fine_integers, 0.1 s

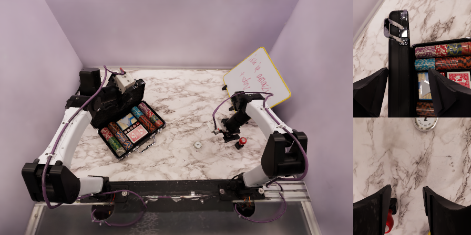R 230 -237 96, -18 45 -88, 93 37 0, 47. L 375 206 242, 66 -56 -50, -74 -59 -32, 60. Camera -135 12 889, 51 -3 -86, -2 -100 2
23035,-23679,9616,-15121,-22382,-3909,4740,37503,20629,24183,22133,-13312,14782,6001

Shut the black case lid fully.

23043,-23679,9630,-15109,-22400,-3913,4702,35203,18862,20905,23768,-14350,14827,5934
